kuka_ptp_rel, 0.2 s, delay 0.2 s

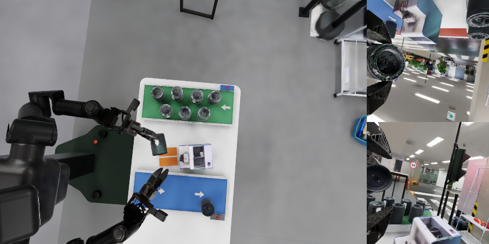R joints -20 -20 33 -105 -108 28 -13, 474 134 280, 47 88 -5, 18 -15 -97, 94. L joints 33 20 17 -133 129 15 14, 434 237 266, 94 -33 -6, 12 18 98, 69. Camera 542 259 1283, -2 8 -100, 99 11 -1

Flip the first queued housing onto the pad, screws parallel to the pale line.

R: PTP_REL {A1 -0.12, A2 -0.36, A3 1.49, A4 -0.57, A5 0.04, A6 -1.82, A7 0.61}
L: PTP_REL {A1 -0.41, A2 0.62, A3 -1.42, A4 -0.37, A5 0.16, A6 -1.77, A7 -0.05}
L: GRIP(28.6)
